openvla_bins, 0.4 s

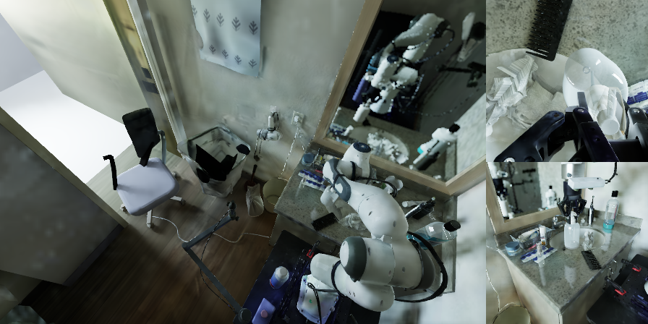R 483 143 1184, 0 60 80, -67 -59 44, 30. Camera 1229, 0 -59 -80

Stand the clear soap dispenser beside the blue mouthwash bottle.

215 152 112 128 128 129 0
